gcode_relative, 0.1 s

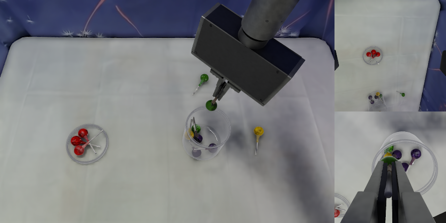R 527 -95 182, 2 7 -100, -67 -74 -7, 3. L 456 384 415, 28 -2 -96, 96 0 28, 80. Camera 279 29 601, 45 -4 -89, -3 -100 3

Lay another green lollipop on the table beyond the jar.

T1 G91 G1 X16.5 Y-0.1 Z-14.6 A5.6 B2.1 C-3.1 S1.8
